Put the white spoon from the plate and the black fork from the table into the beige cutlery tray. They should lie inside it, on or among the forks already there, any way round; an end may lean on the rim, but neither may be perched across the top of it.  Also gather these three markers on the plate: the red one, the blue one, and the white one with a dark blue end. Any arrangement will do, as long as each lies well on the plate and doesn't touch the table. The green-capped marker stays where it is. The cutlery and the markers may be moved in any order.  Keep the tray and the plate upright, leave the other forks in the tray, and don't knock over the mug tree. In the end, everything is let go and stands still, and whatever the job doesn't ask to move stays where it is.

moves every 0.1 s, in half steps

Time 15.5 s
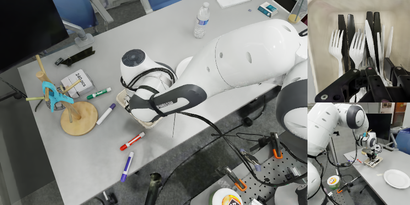C562 R484699343500600501430501429023e569566296

hold
hold
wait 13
R500456489
R498416481
R498410470499486498500
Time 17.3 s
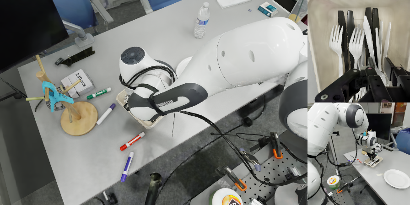C562 R483697344499600502430500429023e569565295

R504420459497472497500
R509446452496458495500
R514470452496450495500
R516486456498446495506
R515490459498444496506
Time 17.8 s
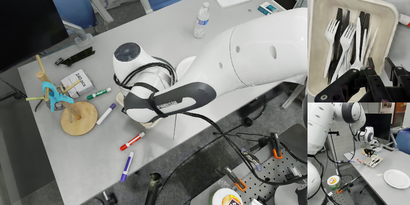C562 R481686336499600501452500412027e572558291

R514492461498442496506
R512490462501442497500
R512490462501442497500
R509492461501442497500
R509492461502442499500
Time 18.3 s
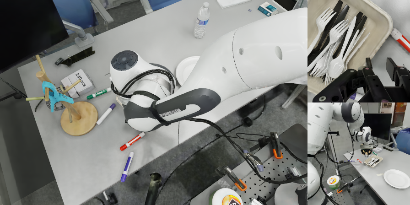C562 R480686328499600500485499401030e573557291

R507492462502442499500
R506492464502442499505
R504492465502442499505
R505494467503442501506
R504498470503442501500
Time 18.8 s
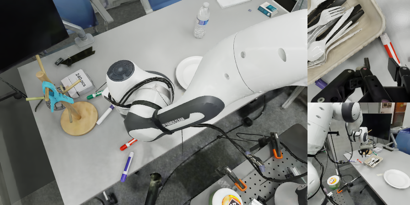C562 R480687320500600499521499402037e574556290

R506500473503442501500
R502502475503442501500
R500506476503442503500
R498512475503444503500
R496524476502460504500
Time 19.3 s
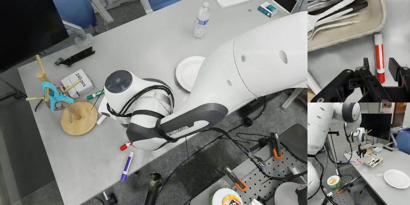C562 R480688314501600500553499416038e574556290

R495534478502476504500
R491540484500488504500
R491540489502494504500
R488534492
R486528493
